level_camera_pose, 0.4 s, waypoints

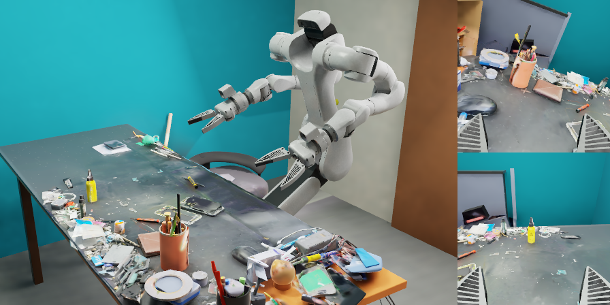R -129 606 1971, -82 35 -46, -49 -1 87, 119. L 135 635 1525, -80 40 -45, -58 -31 76, 119. Base. Camera 830, 0 34 94, 100 0 0
R468651743418535454451499587119 L534659631420540455442469576119 B500500500

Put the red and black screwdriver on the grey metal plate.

B520500507
